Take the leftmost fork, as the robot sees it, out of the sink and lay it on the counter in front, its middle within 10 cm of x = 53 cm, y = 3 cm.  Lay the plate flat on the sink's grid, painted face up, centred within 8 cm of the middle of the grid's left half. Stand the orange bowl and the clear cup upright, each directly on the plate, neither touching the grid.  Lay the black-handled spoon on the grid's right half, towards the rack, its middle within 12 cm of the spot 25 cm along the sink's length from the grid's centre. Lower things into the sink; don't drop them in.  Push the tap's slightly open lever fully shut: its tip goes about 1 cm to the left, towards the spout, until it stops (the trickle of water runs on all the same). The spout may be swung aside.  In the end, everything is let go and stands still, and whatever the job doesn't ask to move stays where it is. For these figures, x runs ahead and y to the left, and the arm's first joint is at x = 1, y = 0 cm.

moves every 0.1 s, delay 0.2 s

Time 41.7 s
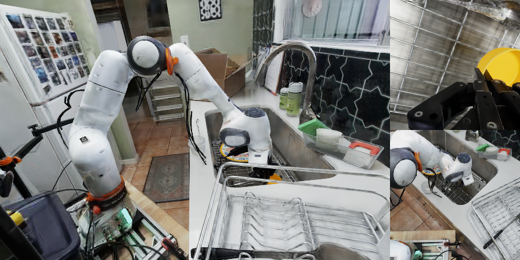C527 R564656407516598506592483536004e466516409

R498499512501498499496
R497498525500495499496
R493497551500490499496
R489496571500485499496
R487495587500482499496
R485495593500481499496
R488497593500481500496
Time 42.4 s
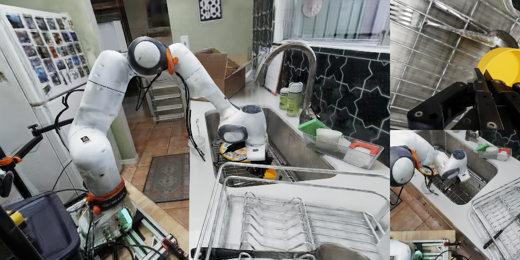C527 R563655421516598508587482545004e465517412

R490500591500481500496
R495504589499481501496
R500507589499481501496
R504510585499482501496
R508513582499483501496
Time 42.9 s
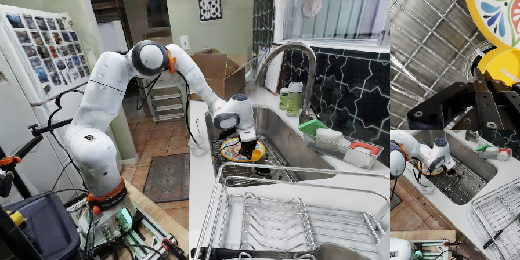C527 R558654459514598513571481568004e461521422

R509521566499487500496
R509529551499490500496
R507531531499494501496
R505530517499496501496
R503523508
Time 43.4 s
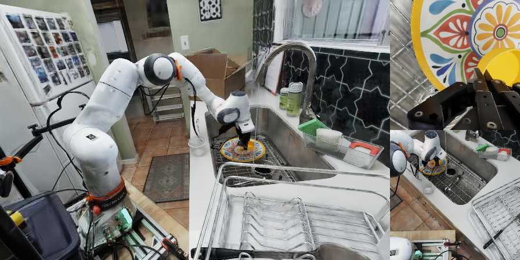C527 R560658482512598515559480578004e464530430

R502517505
R501509505
R501503505
R500500505
R499500505
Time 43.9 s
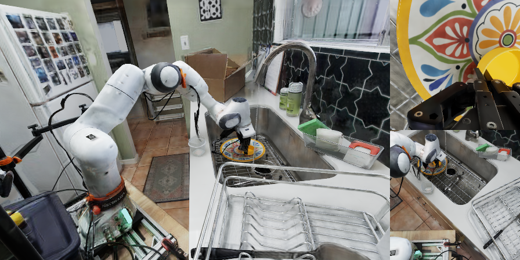C527 R561666484512598514558482579004e466537432

R499500503
R499501502
R499501500500499501532
R499501500500499500532
R499501500500500500529
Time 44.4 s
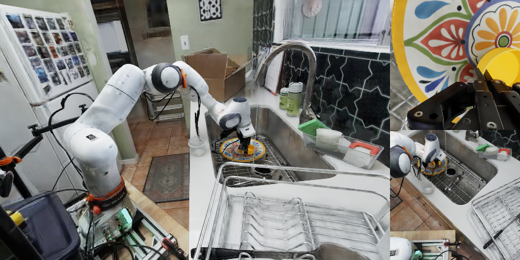C527 R561666485512598515558481579005e466538432

R499500500500500500519
R499500500500500500510
hold
hold
R499488500
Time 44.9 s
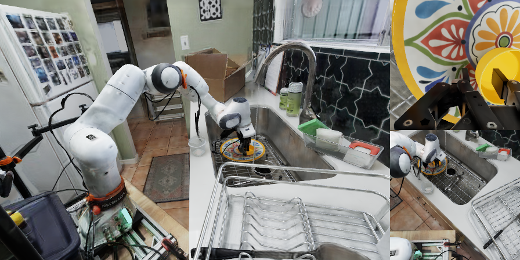C527 R561666485512598515557481580036e466536432

R499475500
R491452497
R482432494
R466418487
R450413481
R439414471497501502500
R433417464497502503500
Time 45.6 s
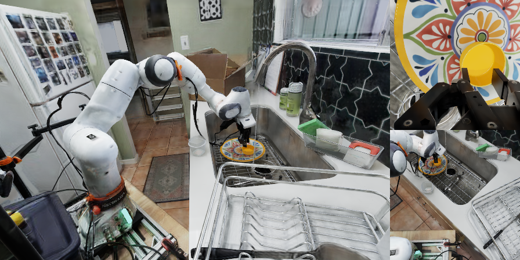C527 R561650487513598517556479580036e462528429

R433421453497501503500
R435425446497501503500
R438429439497500503500
R440432435497500503500
R442434434498499503505
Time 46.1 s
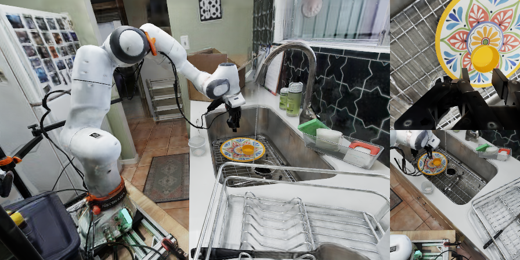C527 R544618476511599513553483583036e443504414

R443436435498499503505
R441440435499499503500
R440445435499499503500
R435455432
R433464430500500502500
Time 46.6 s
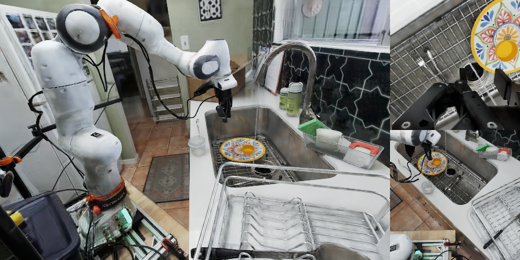C527 R531596456508599509550488586041e428492392

R428479428
R425490429
R425500434
R427507439
R437515451
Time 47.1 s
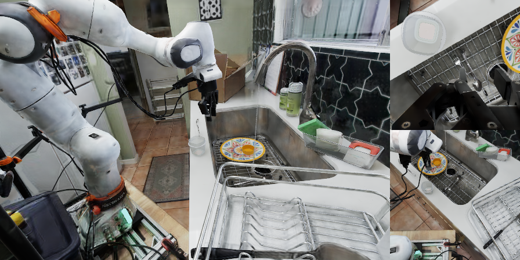C527 R512583431504600507549492587041e408492366

R447521462
R463525477
R475526489
R485521497
R493515501
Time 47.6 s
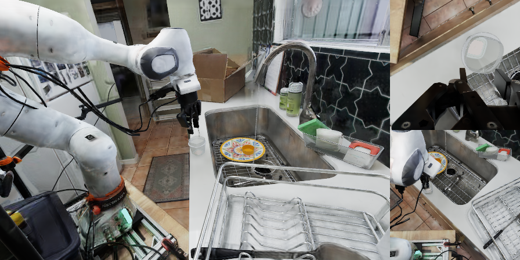C527 R494587415504600508549491587041e389499350

R497510502
R498508502
R499507502
R499507502
R498506501
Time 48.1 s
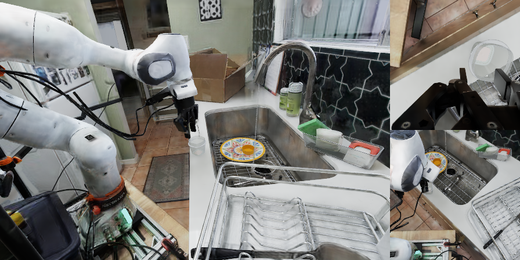C527 R492589414504600508549491587041e387501348

R498504501
R498502500
hold
hold
hold
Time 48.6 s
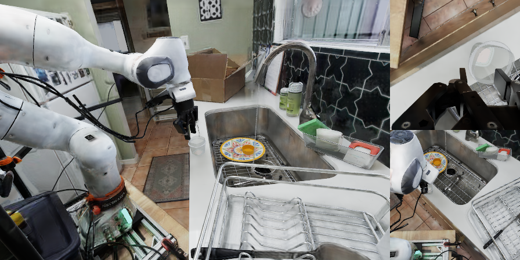C527 R491591414506599509550490586041e386501348

hold
hold
hold
R502511501
R503521502500499501500
R504532503
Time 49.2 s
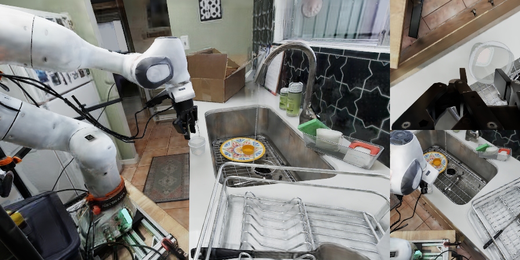C527 R491591414506599509550489586041e387501348

R504540504
R504539504
R504536504
R504529503
R504523502
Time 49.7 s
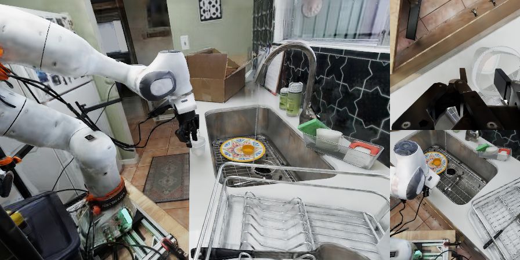C527 R492602415506599510551488585041e390499350

R503514502
R503508501
R502503501
R502501501
R502501501500498501460
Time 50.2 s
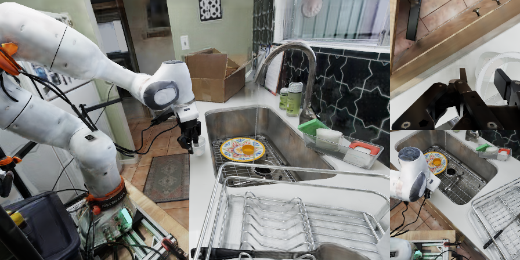C527 R492608415506599509551489585041e394497353

R502501501500498501460
R502501502500498500463
R502501502499498500473
R501500502499498500483
R501500502499499501488
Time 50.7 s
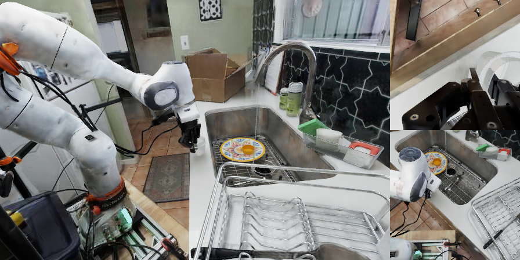C527 R492609415506599509550489586014e394496354

R501490501499499501488
R501480501499500501488
R500469500
R498461499
R496462500
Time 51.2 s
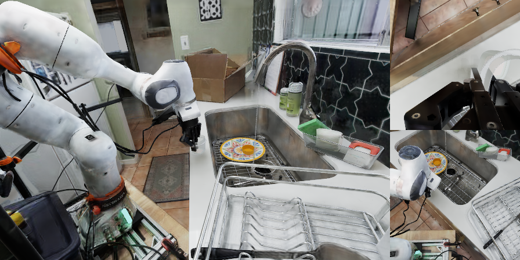C527 R494606416506599509549490587011e394497353

R493466501
R492477501
R491485502
R491491502
R491493502
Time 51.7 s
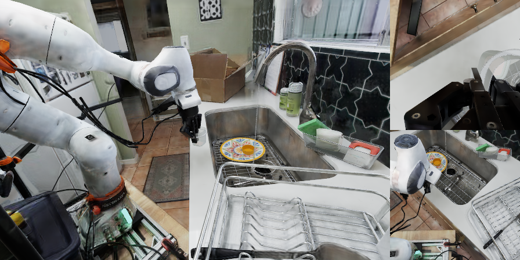C527 R495598415506599508548490587011e392498352

R491493502
R491493502
R493493501
R496495500
R498497498
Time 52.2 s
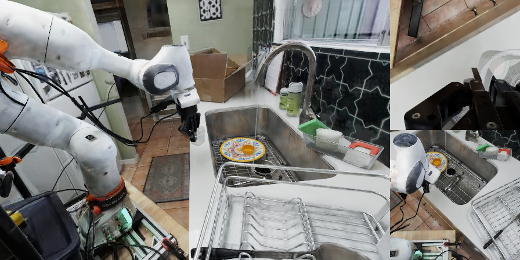C527 R493597416505600508549490587011e391498351

R500499498
R501501498
R501502498
R501502498
R501502499
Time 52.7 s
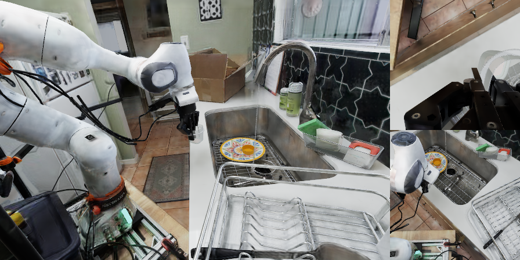C527 R492595416505599509549490587011e390499350

R501502499
R500502500
R500502500
R500502500
R500502500
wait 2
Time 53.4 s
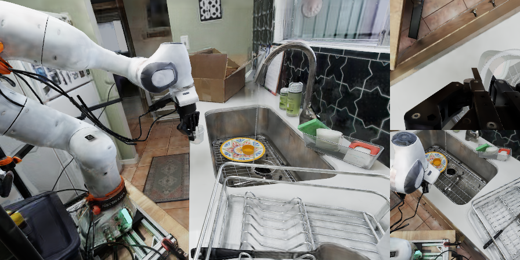C527 R493596416505600508549490586011e390499351

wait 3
R511499508
R521498515
R542496530
R560495542
R571498556499498500490
R578502565498496501490
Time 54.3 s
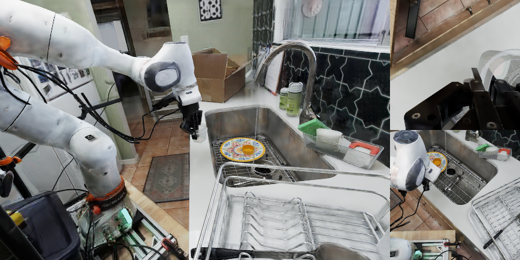C527 R499594420506599510551488585011e397496357

R575510573498494501490
R571515577497493501490
R562519582497492500490
R556521584497491500490
R551522586498490499490
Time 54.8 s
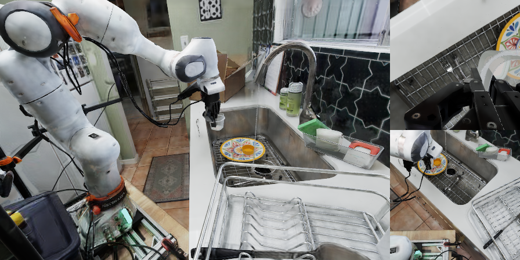C527 R520596445504599511549488587011e419491380

R549521588498490498490
R548524587498490498490
R547527587498490498490
R544540580498490499490
R541551573498491499490
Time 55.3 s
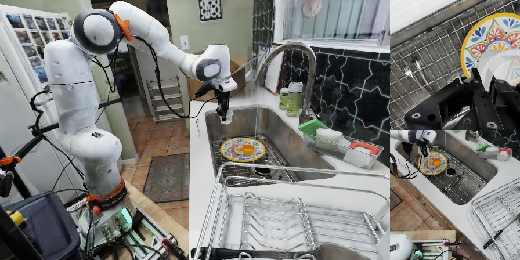C527 R534605475504599511541489590011e437498407

R536566558498492499490
R533576546499494499490
R529582533499495499490
R526583524500496498490
R521574517500496498490
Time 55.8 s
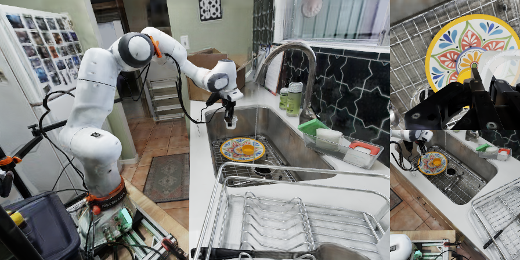C527 R542630495502600509537491593011e450515426

R517565514501496498490
R514548512501496498490
R512535511502496497490
R511521510502496497490
R510513509502496498490
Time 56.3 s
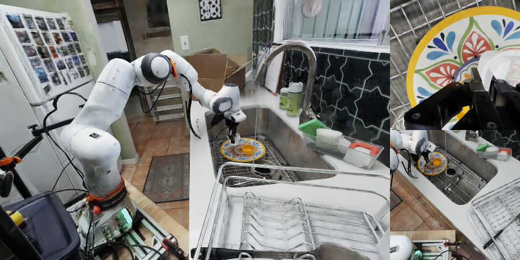C527 R545656497502600508537492593011e458530435

R509508509501496498490
R509506508501496498490
R508503508501496498490
R508500508502497498490
R508498507502497498490
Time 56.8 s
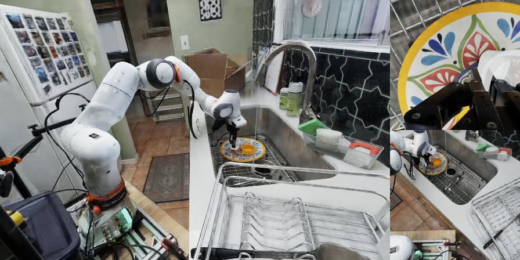C527 R546662497502600508536492593011e460534436

R507498506501496498490
R507498506501496498490
R507498506501496498490
R506498505501497498528
R504499504501498498529
